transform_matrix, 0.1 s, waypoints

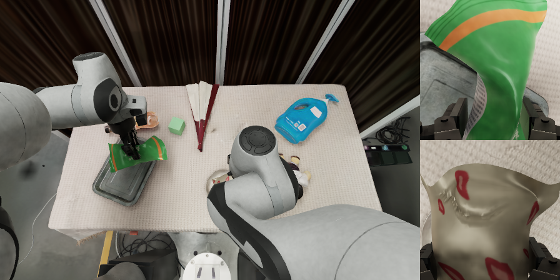R 327 -105 126, -1 -2 -100, -87 -49 2, 63. L 416 243 136, -37 -12 -92, -89 -24 39, 43. Camera 161 -16 842, 39 1 -92, 4 -100 0
right matrix: 0.489 -0.872 -0.012 0.327 -0.872 -0.488 -0.020 -0.105 0.012 0.020 -1.000 0.126; gripper: 0.063
left matrix: 0.264 -0.892 -0.368 0.416 -0.964 -0.238 -0.116 0.243 0.016 0.385 -0.923 0.136; gripper: 0.043

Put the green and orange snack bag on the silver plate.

right matrix: 0.483 -0.876 0.003 0.325 -0.876 -0.483 -0.002 -0.115 0.003 -0.002 -1.000 0.136; gripper: 0.045
left matrix: 0.269 -0.893 -0.362 0.416 -0.963 -0.244 -0.114 0.244 0.014 0.379 -0.925 0.136; gripper: 0.044
